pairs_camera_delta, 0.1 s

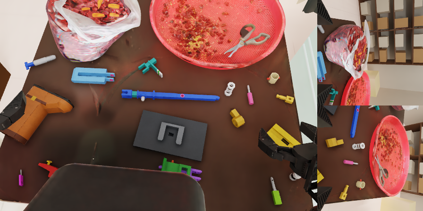R 328 56 727, -13 -46 88, 99 -14 8, 108. L -366 -54 642, 32 -70 64, 94 30 -14, 108. Camera 819, 0 -45 -89

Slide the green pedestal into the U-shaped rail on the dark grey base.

R: position x=-7 y=+11 z=+1 rotation rx=-0.5 ry=-0.8 rz=-3.3 grip=-40 | L: position x=+5 y=+5 z=+2 rotation rx=-1.4 ry=+3.2 rz=-0.5 grip=-40
